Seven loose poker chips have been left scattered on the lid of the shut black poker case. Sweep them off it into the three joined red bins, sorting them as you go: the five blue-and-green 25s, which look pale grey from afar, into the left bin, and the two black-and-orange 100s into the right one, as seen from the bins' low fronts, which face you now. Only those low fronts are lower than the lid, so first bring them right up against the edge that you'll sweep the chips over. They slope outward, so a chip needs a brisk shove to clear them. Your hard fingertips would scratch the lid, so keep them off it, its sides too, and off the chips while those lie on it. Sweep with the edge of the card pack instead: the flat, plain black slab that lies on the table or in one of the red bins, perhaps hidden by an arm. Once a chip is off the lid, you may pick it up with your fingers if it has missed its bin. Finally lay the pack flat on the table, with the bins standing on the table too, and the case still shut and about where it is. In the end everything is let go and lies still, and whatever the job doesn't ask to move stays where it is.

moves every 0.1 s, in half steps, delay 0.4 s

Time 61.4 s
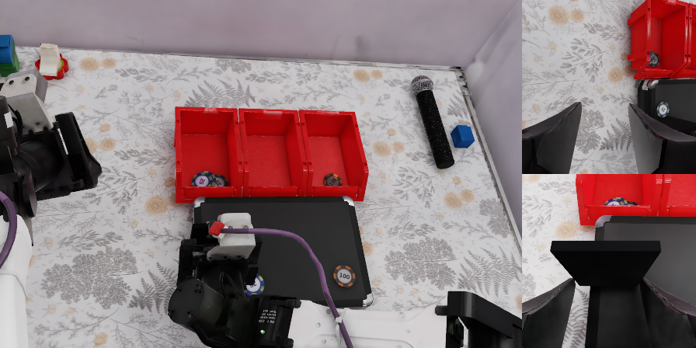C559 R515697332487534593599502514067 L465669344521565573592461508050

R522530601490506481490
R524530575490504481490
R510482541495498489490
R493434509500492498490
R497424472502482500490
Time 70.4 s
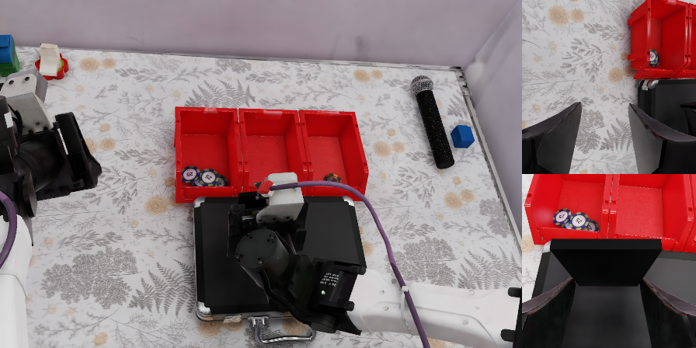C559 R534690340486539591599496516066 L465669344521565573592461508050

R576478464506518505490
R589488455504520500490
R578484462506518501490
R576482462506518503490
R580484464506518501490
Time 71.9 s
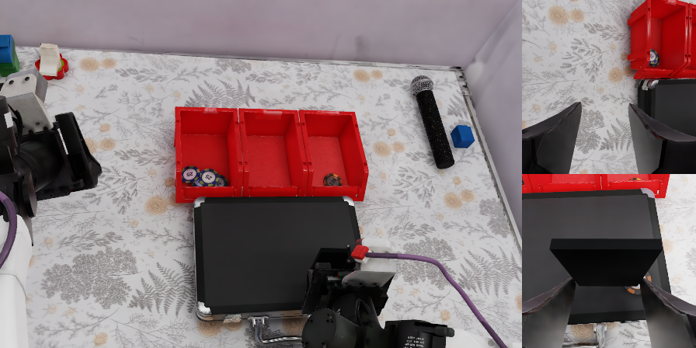C559 R565689318498541591600498503066 L465669344521565573592461508050

R531480491510506499490
R529482495510506499490
R524482500510508499490
R522484504510508499490
R519486506510508497490
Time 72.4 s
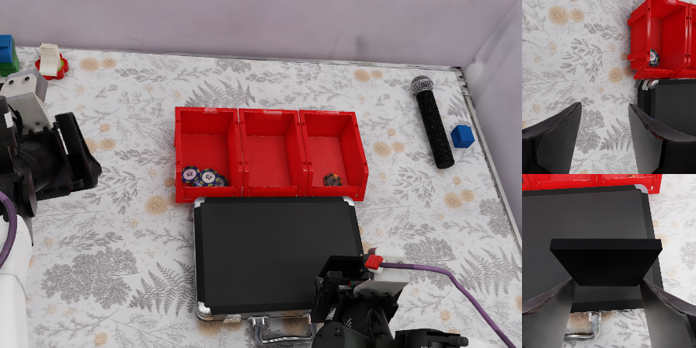C559 R567688315497540592600499503066 L465669344521565573592461508050

R519484506510506497490
R517484506508506497490
R516486506508506497490
R512490503506504499490
R506492503
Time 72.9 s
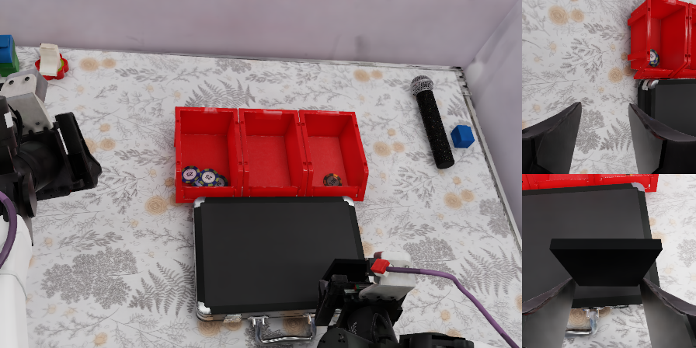C559 R568687314498540592600500502066 L465669344521565573592461508050

R500496502
R500498500
hold
hold
R507506493500502504490
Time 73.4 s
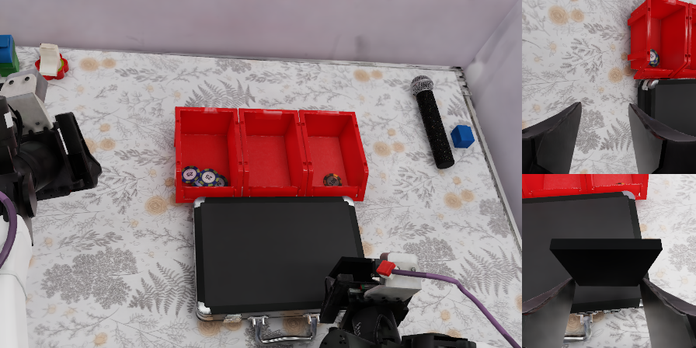C559 R570685315501536593600499500066 L465669344521565573592461508050

R516510484501504508490
R518526484501502506490
R517542488
R513548495
R502546498
R488540501
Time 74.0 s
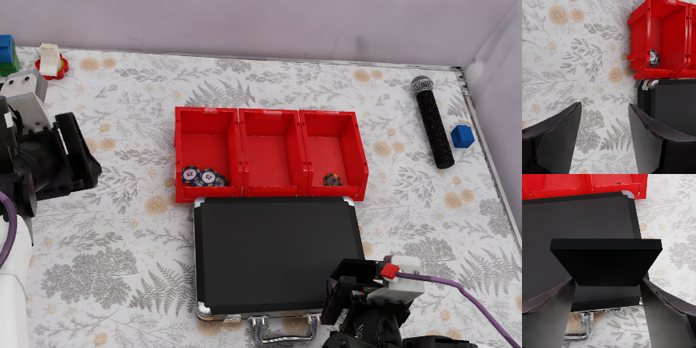C559 R571686313500535594600501499066 L465669344521565573592461508050

R480538502502498504490
R471530511502492502490
R464526518502488502490
R469514545502488502490
R475504570500490502490
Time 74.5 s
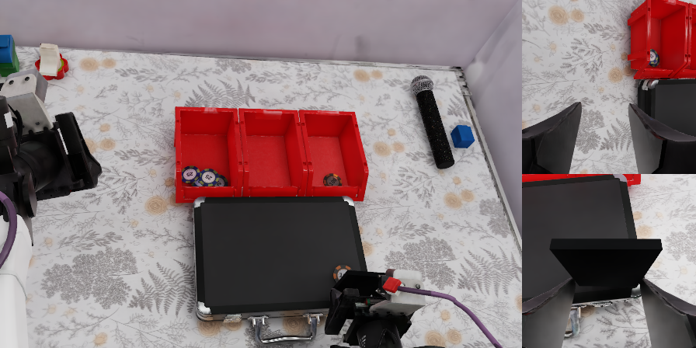C559 R574694312501536593600500499066 L465669344521565573592461508050

R485502591498494502490
R484504593498490500490
R478504574498486500490
R472506574498482500490
R472506580496480500490
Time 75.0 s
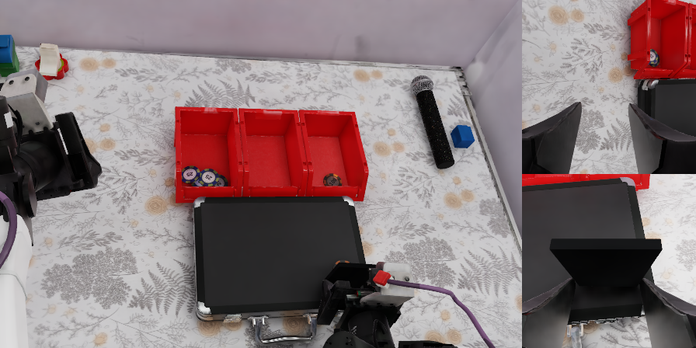C559 R574697321501533594600501498066 L465669344521565573592461508050

R472506574498482500490
R476510578496484500490
R474512582494482497490
R477516590492484495490
R491524592487488491490
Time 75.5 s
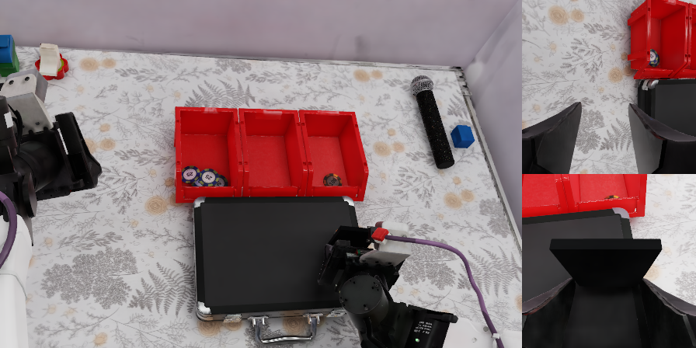C559 R576697336503532595600500497066 L465669344521565573592461508050

R501532587481492486490
R514540584478494484490
R510542559478492484490
R497496514479486490490
R483450474478480496490
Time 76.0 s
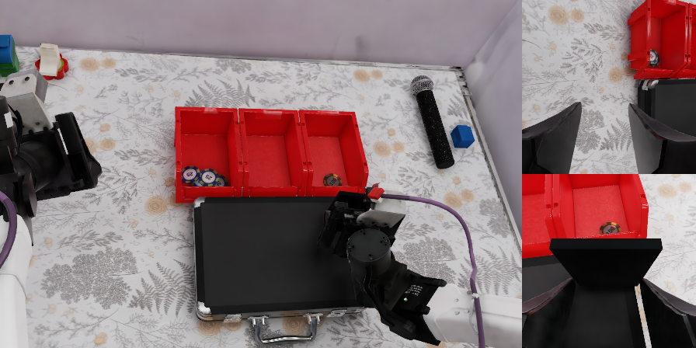C559 R576697352505534594600499495067 L465669344521565573592461508050

R493450451466478499490
R506456444459480504490
R510476445453484507490
R518502440443486506490
R526512438439488506490
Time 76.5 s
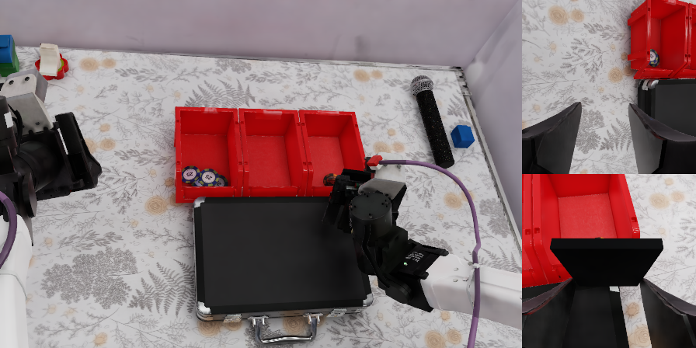C559 R580694356508542590600492495067 L465669344521565573592461508050

R526504438441488508490
R525496436443488510490
R521492436444488512490
R520492438444490512490
R520492438444490512490
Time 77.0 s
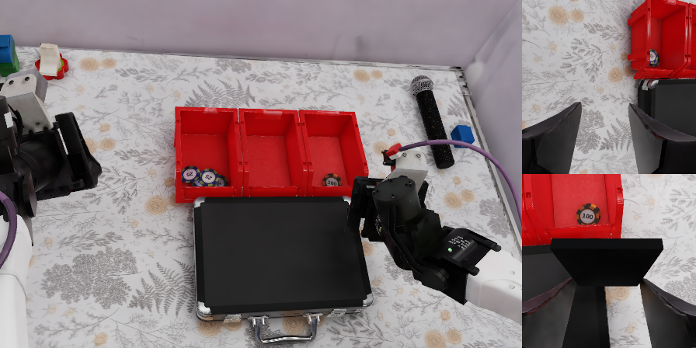C559 R586690346505566575600492500066 L465669344521565573592461508050

R520490438444490512490
R520490438443488510490
R520494438443488508490
R522498438441486508490
R522502438439488508490
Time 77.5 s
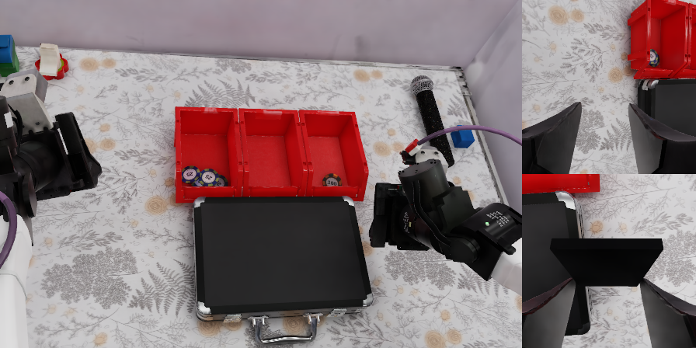C559 R594689336504585552600494502067 L465669344521565573592461508050

R524500438439488508490
R522498442441488508490
R522496442443488510490
R510496457457490512490
R510496463459490512490
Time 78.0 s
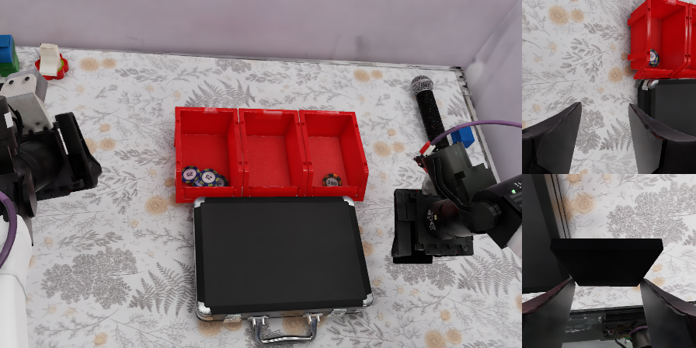C559 R601687327505597524600494505067 L465669344521565573592461508050

R507498467461492512490
R505498474467494513490
R504506478471496511490
R498506480475496511490
R496508483477498512490
